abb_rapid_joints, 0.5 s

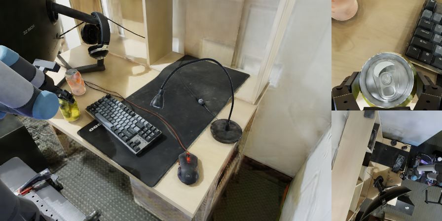R joints -159 -81 145 -184 -93 5, 374 270 108, 49 13 -86, 26 -97 0, 61. Camera 67 -464 627, 60 46 -65, 59 -81 -2
MoveAbsJ [-159.2,-81.3,145.5,-184.1,-93.1,5.0], vmax, fine, tool0;
g_MoveTo 60.5;

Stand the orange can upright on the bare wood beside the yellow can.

MoveAbsJ [-159.2,-80.9,145.9,-185.0,-93.1,5.0], vmax, fine, tool0;
g_MoveTo 84.7;
